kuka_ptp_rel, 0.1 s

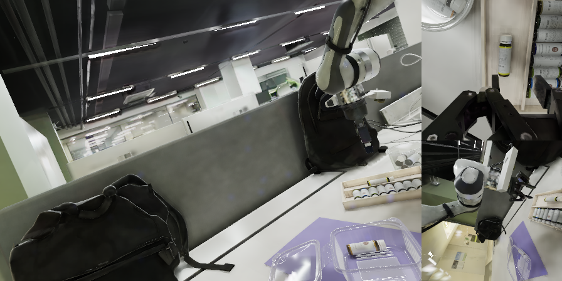R joints -20 32 -3 -105 4 137 -60, 598 -248 142, 0 0 -100, -57 82 0, 40. Camera 59 589 418, 88 -46 -7, -46 -81 -36

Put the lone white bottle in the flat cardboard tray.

END
